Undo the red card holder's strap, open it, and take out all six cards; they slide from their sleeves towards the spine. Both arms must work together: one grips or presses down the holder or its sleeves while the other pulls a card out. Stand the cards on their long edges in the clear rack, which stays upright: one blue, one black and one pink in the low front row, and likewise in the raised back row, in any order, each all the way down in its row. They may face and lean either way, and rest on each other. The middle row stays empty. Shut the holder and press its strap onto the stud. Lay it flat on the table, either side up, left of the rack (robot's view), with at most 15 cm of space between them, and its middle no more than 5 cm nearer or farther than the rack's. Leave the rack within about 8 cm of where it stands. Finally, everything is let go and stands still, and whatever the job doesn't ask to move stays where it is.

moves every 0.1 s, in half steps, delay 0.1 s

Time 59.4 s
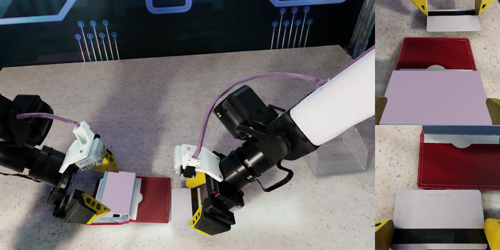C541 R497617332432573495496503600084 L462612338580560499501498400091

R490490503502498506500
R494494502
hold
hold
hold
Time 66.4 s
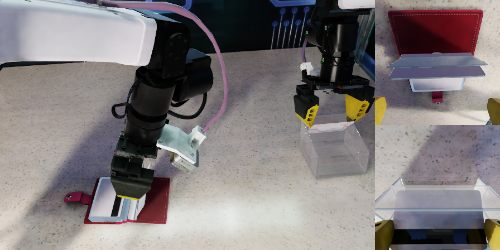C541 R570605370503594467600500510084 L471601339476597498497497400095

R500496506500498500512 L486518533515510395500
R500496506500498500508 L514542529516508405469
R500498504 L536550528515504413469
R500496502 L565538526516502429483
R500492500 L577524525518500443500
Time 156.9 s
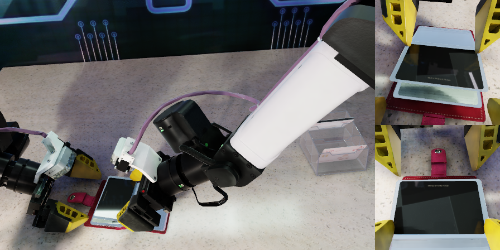C541 R468615335421560510513501599084 L453615337588547498499498400095

L500492502
L500494502
hold
hold
hold
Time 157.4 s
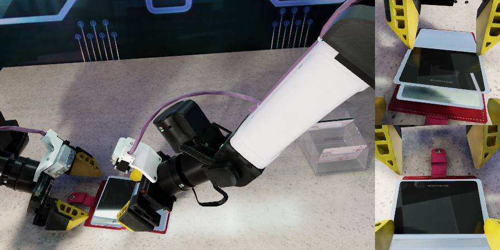C541 R468615335421560510513501599084 L453614338588547499499499400095

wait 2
L498500498500498500500
L500500496
L502500496500494500500
L508500497
L516500501
L520500503
L522502503
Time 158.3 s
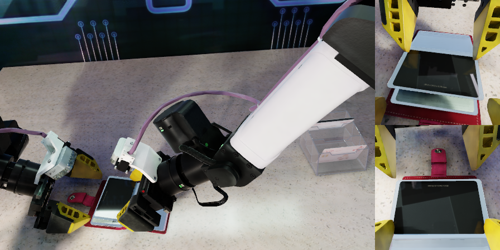C541 R468615335421560510513501599084 L455614336588547500501498400095

L514502507
L507502510502500500500
L503502516
L503502516
L507502514
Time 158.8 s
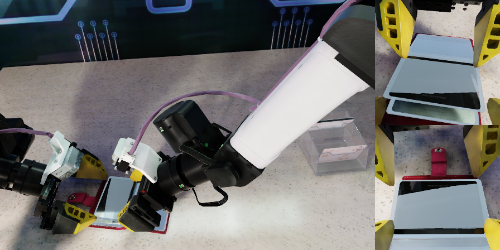C541 R469615335421560510513501599084 L457614336588547500501498400095

L511502513
L516502507502508500500
L516502501502512500500
R496496502 L516502499502518500500
R496496502 L516502495500522498500
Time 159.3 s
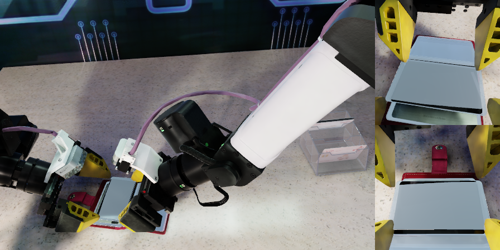C541 R469616335422561510514501599084 L459613337588548498498499400095

R496496504 L514506497498520498500
R496496504 L506510498496514500500
R496496502 L502510496494508500500
R496496502 L500510496496506500500
R496496502 L500510498494504500500
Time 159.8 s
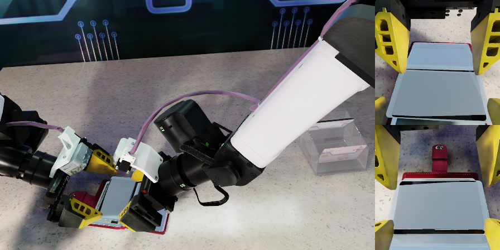C541 R469616335421561510514501599084 L461613337588547492490501400095

R498498502 L500512498494504500500
R498498502 L500512498494502500500
L500510498
L500504498
hold
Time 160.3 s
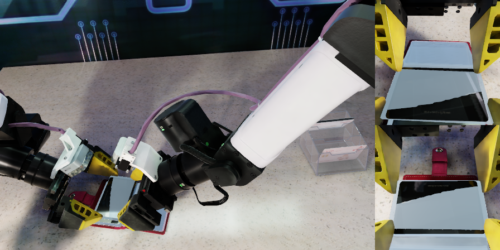C541 R469615336421560510513501599084 L461614337588547490489499401095

hold
L500500500500500500495
L500500500500500500495
L500500500500500500494
L500500500500500500494
